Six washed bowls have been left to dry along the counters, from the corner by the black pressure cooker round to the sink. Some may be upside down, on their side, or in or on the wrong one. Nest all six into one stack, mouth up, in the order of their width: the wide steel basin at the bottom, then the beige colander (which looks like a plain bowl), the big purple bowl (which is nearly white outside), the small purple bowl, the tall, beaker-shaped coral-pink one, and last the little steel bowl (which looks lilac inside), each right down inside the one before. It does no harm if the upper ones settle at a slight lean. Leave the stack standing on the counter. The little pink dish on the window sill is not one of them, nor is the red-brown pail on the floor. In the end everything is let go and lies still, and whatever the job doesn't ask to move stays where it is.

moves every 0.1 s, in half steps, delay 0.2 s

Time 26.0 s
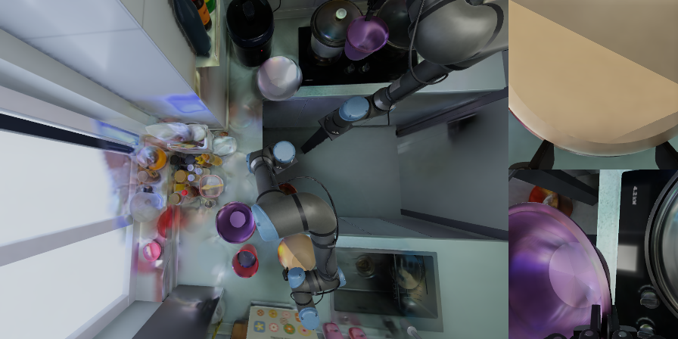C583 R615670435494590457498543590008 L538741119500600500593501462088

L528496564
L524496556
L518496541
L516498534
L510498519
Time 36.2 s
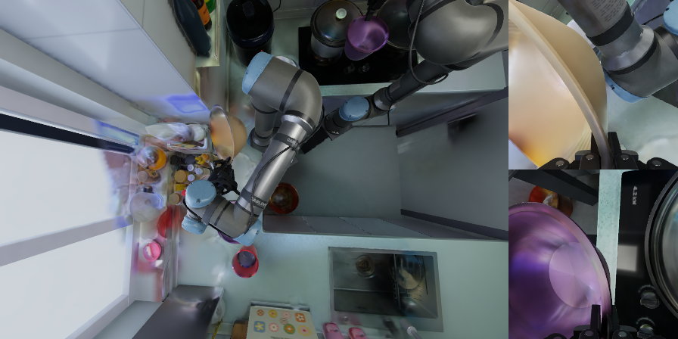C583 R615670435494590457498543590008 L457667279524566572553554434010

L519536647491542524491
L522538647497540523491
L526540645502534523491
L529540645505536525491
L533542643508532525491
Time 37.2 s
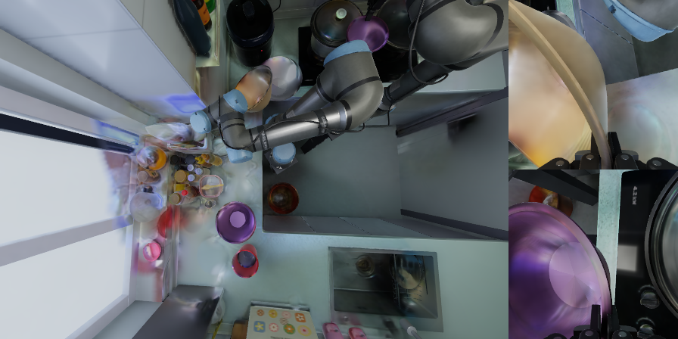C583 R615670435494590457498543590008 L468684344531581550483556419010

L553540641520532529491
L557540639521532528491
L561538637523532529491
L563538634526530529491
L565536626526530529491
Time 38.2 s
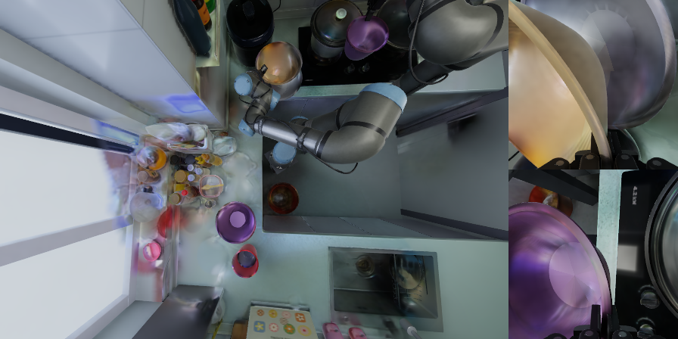C583 R615670435494590457498543590008 L492701401521574564428556459010

hold
hold
hold
L503544500
L503590500499502502491
L501614498
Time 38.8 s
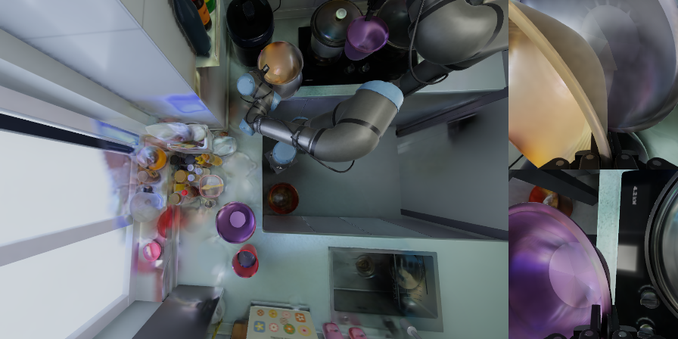C583 R615670435494590457498543590008 L494704403521573565426556462010

L500600500
L500574500
L501558498
L501536498
L501530498
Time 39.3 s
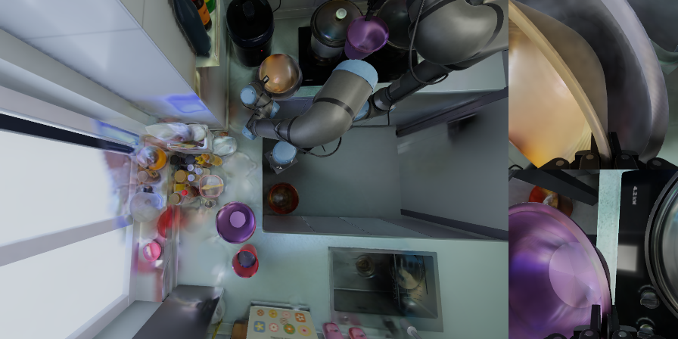C583 R615670435494590457498543590008 L494724403521573565426555462010

L502512501500500500514
L503504503498500499512
L503496503500498500512
L502498501500500500505
hold
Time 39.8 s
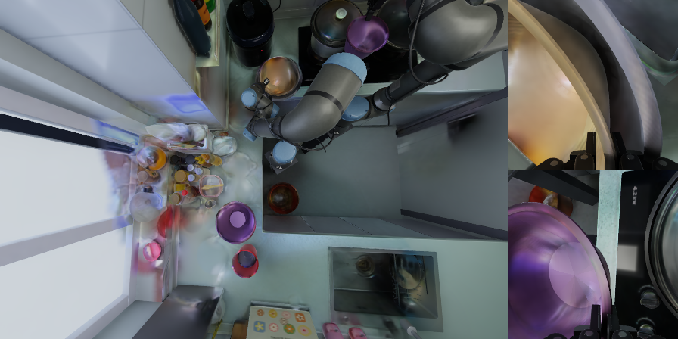C583 R615670435494590457498543590008 L494729403521573565426555462020

hold
hold
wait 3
L492478481
L488456461
L476442441497496500500
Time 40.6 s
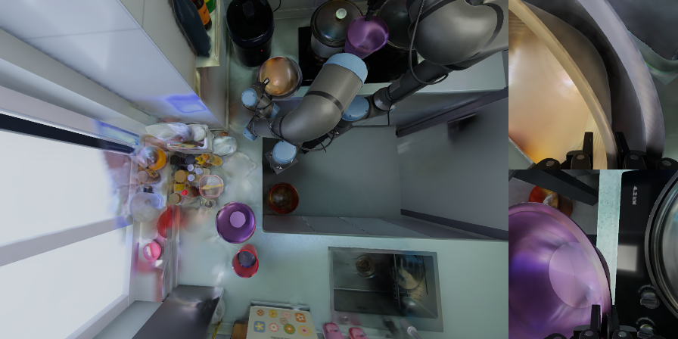C583 R615670435494590457498543590008 L495728403522573565426555462022

L472448436494494498500
L451466408483486496519
L434480384471482494519
L424494363464476494519
L425496361464474494507
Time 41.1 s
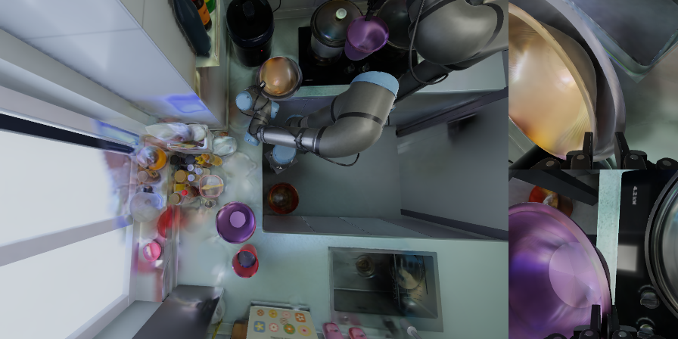C583 R615670435494590457498543590008 L488718388519577561429554454028

L430496358465474492500
L436494357467474493500
L442492352467474493500
L445490352468472495500
L449486350470472496500
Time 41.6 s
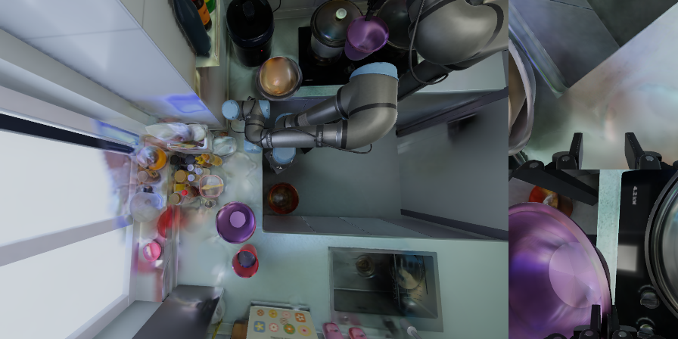C583 R615670435494590457498543590008 L472717356514590541444541428041

L455486350470474499500
L461484349470474499500
L462482348470474499500
L465478347473472498500
L467478347472472500500
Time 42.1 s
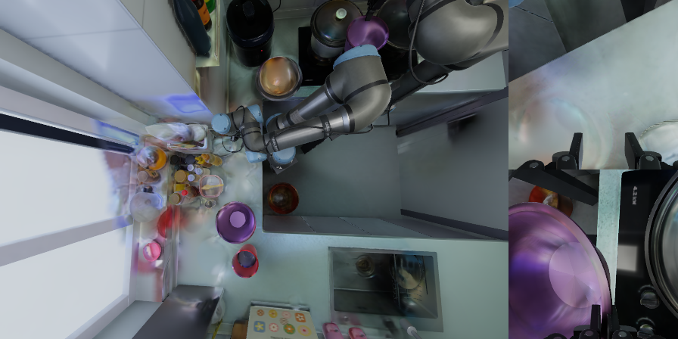C583 R615670435494590457498543590008 L461714322509598520463522410041

L470478347474472500500
L472478345474472500500
L474476345476472501500
L476476346473472501500
L480476347475474503500
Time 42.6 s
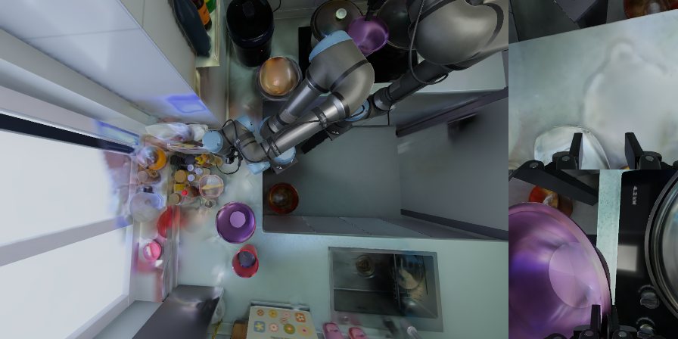C583 R615670435494590457498543590008 L453709287507600501484502401041

L481476346476474501500
L486474344477474502500
L486476344476472504500
L487478345478474505500
L489482346478474505500
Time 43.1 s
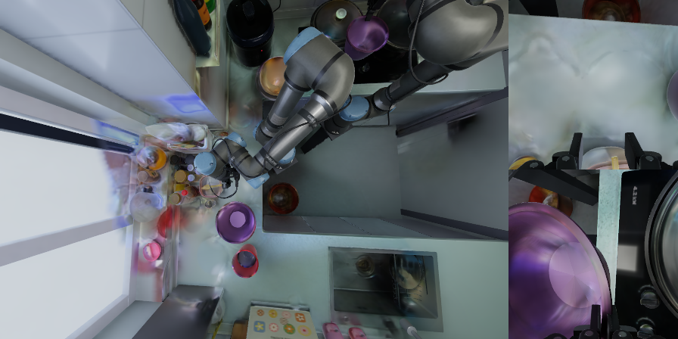C583 R615670435494590457498543590008 L449703252507598483505483402041

L494496381483480505500
L497510415487486503500
L499512463494494501500
L500508484
hold
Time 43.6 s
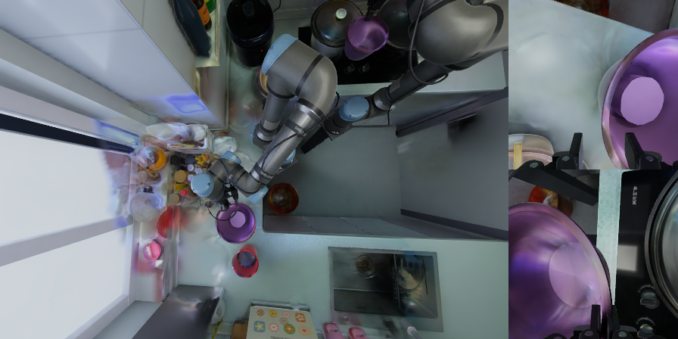C583 R615670435494590457498543590008 L447701225507595470522470407041

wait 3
L504534493
L505562484
L506576479
L505564481
L504548485
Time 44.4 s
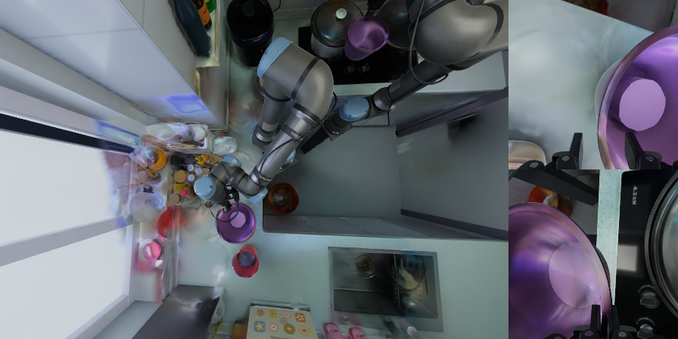C583 R615670435494590457498543590008 L448708222507595470522469408041

L503540487
L502528491500500500486
L502524491500500500486
L502512494500500500460
L501506496500500500472
